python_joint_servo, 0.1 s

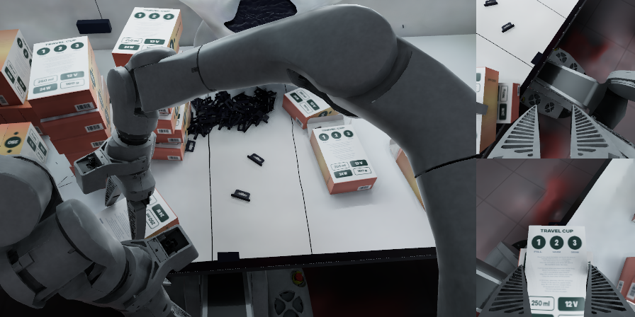R joints 25 5 -120 -78 64 -22 51, 386 208 119, -20 28 -94, 83 56 0, 116. L joints -60 51 139 -163 -145 34 40, 200 89 161, 11 -17 -98, -85 -52 0, 60. Camera 16 -10 804, 61 -5 -79, -8 -100 0
right.servo_j([0.434, 0.084, -2.100, -1.368, 1.121, -0.378, 0.888])
right.gripper.move(0.116)
left.servo_j([-1.043, 0.885, 2.428, -2.850, -2.524, 0.599, 0.704])
left.gripper.move(0.060)

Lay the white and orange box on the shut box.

right.servo_j([0.431, 0.085, -2.105, -1.366, 1.114, -0.374, 0.886])
right.gripper.move(0.112)
left.gripper.move(0.059)
